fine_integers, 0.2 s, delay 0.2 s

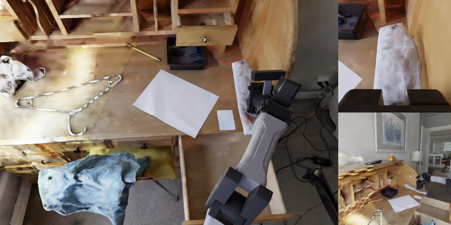R 554 -329 234, 79 -1 -61, -1 -100 0, 4. Camera 156 -11 912, 48 -3 -87, -6 -100 0
55426,-32931,23440,28166,-157,13899,422

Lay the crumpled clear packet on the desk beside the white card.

56039,-33138,21962,28274,209,13931,0
